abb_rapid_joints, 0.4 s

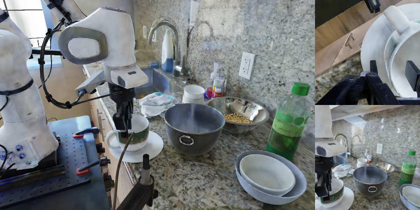R joints -4 -22 -29 -171 -21 151 16, 283 -143 272, 1 0 -100, 50 86 1, 41. Camera 160 -680 631, 35 82 -45, 92 -39 0
MoveAbsJ [-4.5,-21.5,-28.6,-170.6,-20.6,151.0,16.0], vmax, fine, tool0;
g_MoveTo 40.7;

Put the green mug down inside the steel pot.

MoveAbsJ [-3.2,-18.1,-28.8,-169.9,-19.9,152.9,15.4], vmax, fine, tool0;
g_MoveTo 36.3;
